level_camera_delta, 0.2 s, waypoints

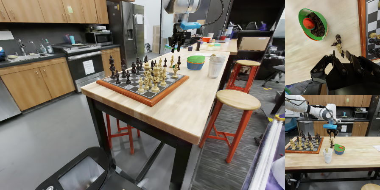R 228 149 894, -2 100 9, -86 3 -51, 49. Camera 273, -1 49 87, 100 2 0

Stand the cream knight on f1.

R489512508498500503499
